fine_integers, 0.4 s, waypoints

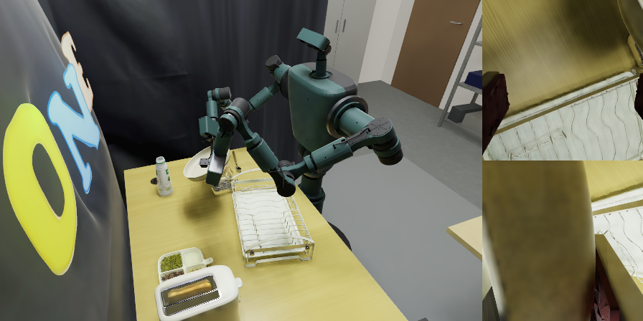R 436 -68 243, 19 77 -60, -67 -35 -65, 16. L 511 179 314, 9 -39 -92, -46 -83 31, 54. Camera 713 1007 962, -28 -77 -56, -94 34 0
43646,-6824,24299,-20317,9128,2058,1636,51069,17861,31419,26891,-6385,2486,5364

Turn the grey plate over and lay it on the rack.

44239,-2724,27654,-16968,13287,6602,0,51367,28894,34016,26315,-6970,6955,6825
